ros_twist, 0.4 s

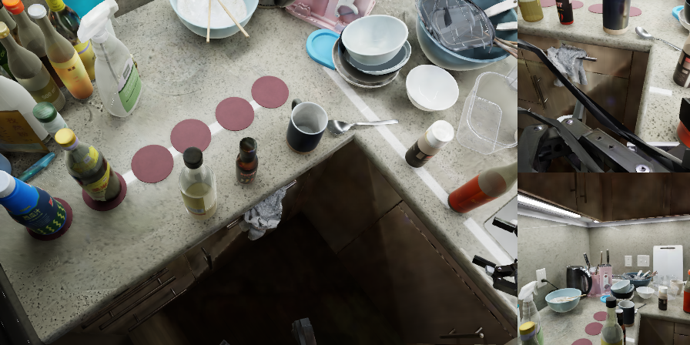R 313 -284 124, 58 71 -39, 77 -64 -1, 88. Camera 156 201 853, 37 -8 -92, -4 -100 7

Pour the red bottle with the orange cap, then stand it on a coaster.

twist: {linear: {x: 0.123, y: -0.077, z: -0.045}, angular: {x: 0.02, y: -0.04, z: -0.13}}
gripper: {position: 0.088}
